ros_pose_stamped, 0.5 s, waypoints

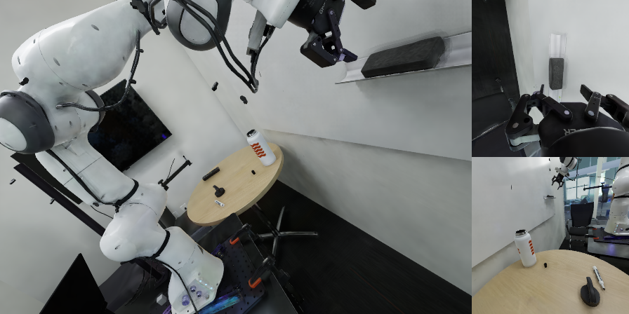R 610 -300 500, 63 4 -78, 78 0 63, 87. Camera 260 -598 585, 12 92 -36, 77 -32 -55
pose: {position: {x: 0.6098, y: -0.2998, z: 0.5003}, orientation: {x: 0.663, y: 0.671, z: 0.250, w: 0.220}}
gripper: {position: 0.0868}

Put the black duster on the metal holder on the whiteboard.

pose: {position: {x: 0.5991, y: -0.2973, z: 0.4984}, orientation: {x: 0.670, y: 0.667, z: 0.245, w: 0.215}}
